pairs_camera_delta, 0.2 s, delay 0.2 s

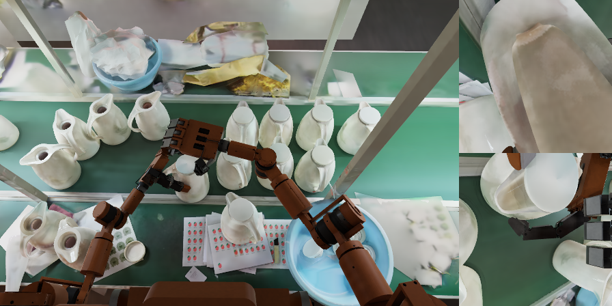R -140 28 1173, 10 46 88, 37 81 -46, 90, tips -130 -40 142, -193 -141 128, -172 -172 123, -146 -198 111. L -162 102 1243, 76 63 13, 16 -37 91, 89, tips -127 33 146, -188 154 115, -162 182 115, -131 202 102. Camera 1271, -2 -47 -88

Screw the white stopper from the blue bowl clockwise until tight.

R: position x=+1 y=+2 z=+0 rotation rx=+0.0 ry=-0.3 rz=-0.5 grip=-10 thumb thumb_x=+0 thumb_y=-1 thumb_z=-1 index index_x=+10 index_y=+7 index_z=+2 middle middle_x=+10 middle_y=+8 middle_z=+4 ring ring_x=+10 ring_y=+8 ring_z=+3 | L: position x=-4 y=+0 z=+2 rotation rx=-0.1 ry=-0.3 rz=-0.4 grip=-2 thumb thumb_x=+0 thumb_y=+0 thumb_z=+0 index index_x=+0 index_y=+0 index_z=+0 middle middle_x=+0 middle_y=+0 middle_z=+0 ring ring_x=+0 ring_y=+0 ring_z=+0
